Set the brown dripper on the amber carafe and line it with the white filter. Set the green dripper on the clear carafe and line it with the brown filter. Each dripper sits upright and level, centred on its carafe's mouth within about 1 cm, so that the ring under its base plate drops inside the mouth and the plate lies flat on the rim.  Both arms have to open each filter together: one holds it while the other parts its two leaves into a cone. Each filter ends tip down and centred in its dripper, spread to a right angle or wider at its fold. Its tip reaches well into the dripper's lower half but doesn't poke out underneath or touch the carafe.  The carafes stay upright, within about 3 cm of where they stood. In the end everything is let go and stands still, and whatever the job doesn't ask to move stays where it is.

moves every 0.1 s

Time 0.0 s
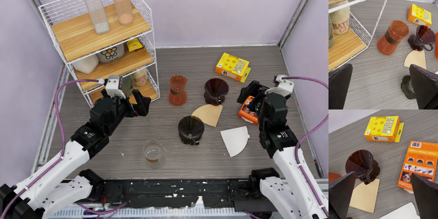C560 R574685373513526595593530479086 L467682368536524590590467473086

L511509498493503501460
L522518495486507501460
L532525493479510502467
L538522492477511501493
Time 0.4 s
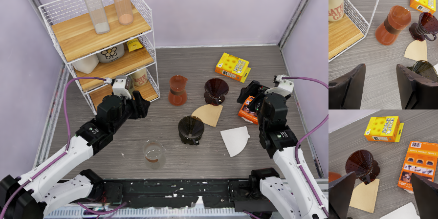C560 R574685373513526595593530479086 L470689367538534586591467473046

L539519490476512499500
L539516488477512498500
L539517488476512498500
L540518487476512498500
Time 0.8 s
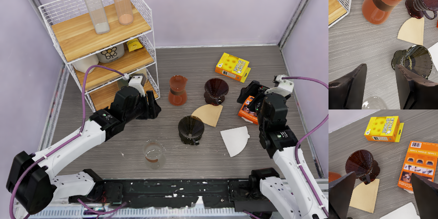C560 R574685373513526595593530479086 L482699365545557568588462473042

L530511489482509498500
L527508489484509498500
L525505490485508497500
L527503492486508497500
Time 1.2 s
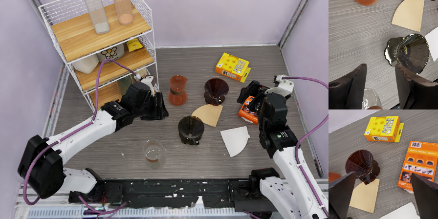C560 R574685373513526595593530479086 L488704363549567556587458474042

L522501494489507497500
L519500493491506498500
L517497494492506498500
L518496496493505498500
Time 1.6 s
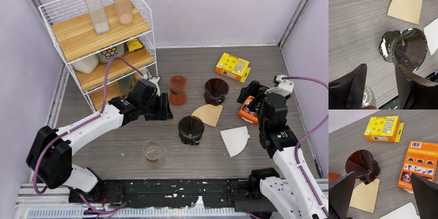C560 R574685373513526595593530479086 L493708361551573545586455475042

L517498496493505498500
L515498495493505498500
L515497495494504498500
L515496496494504497500
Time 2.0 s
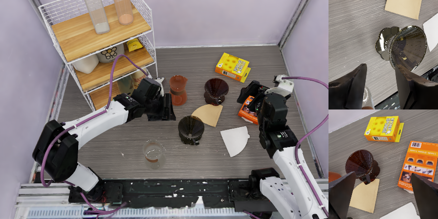C560 R574685373513526595593530479086 L495710360552576539585454476042

L514495497495504497500
L512494498496504497500
L509492498498503498500
L508491499499502498500
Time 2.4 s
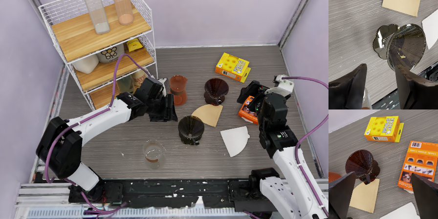C560 R574685373513526595593530479086 L497711360553577535585453476042

L507490500
L507490500500502497500
L507491500
L504496499
